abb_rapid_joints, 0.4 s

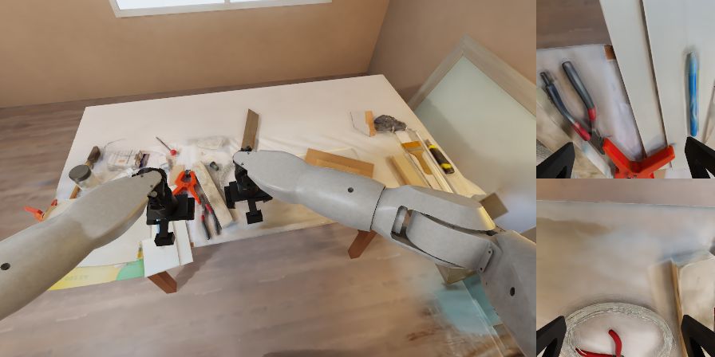R joints -57 -10 83 67 50 41 68, 604 116 104, 10 2 -99, -21 98 0, 89. L joints 34 58 -57 -96 -57 -46 60, 543 327 116, 13 1 -99, -9 100 0, 81. Torso joints -53. Base. Head 0 53. Camera 159 63 815, 60 -1 -80, -1 -100 0
T_ROB_R: MoveAbsJ [-56.9,-10.3,82.9,66.6,50.0,41.0,67.8], vmax, fine, tool0;
T_ROB_R: g_MoveTo 89.1;
T_ROB_L: MoveAbsJ [34.2,57.9,-57.4,-95.5,-56.6,-46.0,59.8], vmax, fine, tool0;
T_ROB_L: g_MoveTo 81.1;
Set_torso [-53.0];
Set_base [0.0,0.0,0.0];
Set_head [0.0,52.8];

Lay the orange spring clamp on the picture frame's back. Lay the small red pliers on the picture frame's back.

T_ROB_L: g_MoveTo 80.6;
Set_base [19.6,4.3,0.0];
